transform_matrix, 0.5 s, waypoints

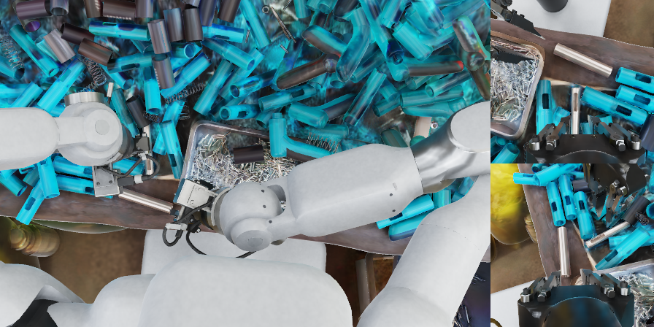R 218 114 86, 11 49 -86, 97 -24 -2, 29. L 308 196 77, 8 -7 -99, -21 97 -8, 26. Camera 115 -30 1260, 16 1 -99, 9 -100 0
right matrix: 0.218 0.970 0.105 0.218 0.835 -0.241 0.494 0.114 0.505 -0.020 -0.863 0.086; gripper: 0.029
left matrix: -0.974 -0.211 0.083 0.308 -0.217 0.974 -0.069 0.196 -0.066 -0.085 -0.994 0.077; gripper: 0.026

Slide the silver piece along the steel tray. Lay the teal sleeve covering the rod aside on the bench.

right matrix: 0.195 0.976 0.092 0.215 0.845 -0.215 0.489 0.120 0.498 -0.018 -0.867 0.086; gripper: 0.030
left matrix: -0.974 -0.211 0.084 0.308 -0.217 0.974 -0.069 0.197 -0.067 -0.086 -0.994 0.077; gripper: 0.025
